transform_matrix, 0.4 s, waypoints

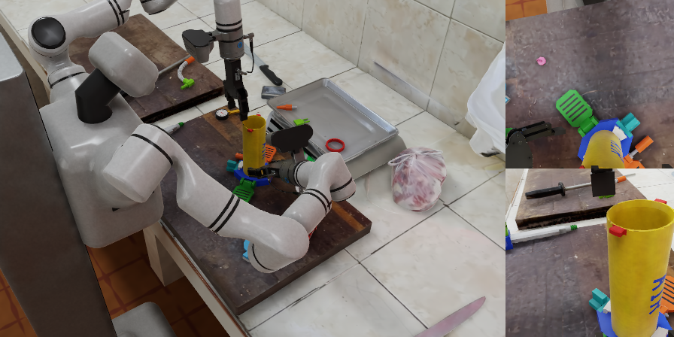R 347 -72 128, 7 81 -58, 99 -13 -6, 61. L 341 30 246, 0 -13 -99, 14 98 -13, 62. Camera -221 -833 1010, 42 60 -68, 82 -58 0
right matrix: 0.128 0.989 0.072 0.347 0.565 -0.133 0.814 -0.072 0.815 -0.064 -0.576 0.128; gripper: 0.061
left matrix: -0.990 0.138 0.001 0.341 0.137 0.982 -0.130 0.030 -0.018 -0.129 -0.992 0.246; gripper: 0.062

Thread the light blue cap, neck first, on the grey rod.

right matrix: 0.081 0.997 -0.020 0.338 0.671 -0.040 0.741 -0.118 0.737 -0.073 -0.672 0.130; gripper: 0.060
left matrix: -0.996 0.078 -0.041 0.318 0.083 0.987 -0.139 0.079 0.029 -0.142 -0.989 0.225; gripper: 0.060
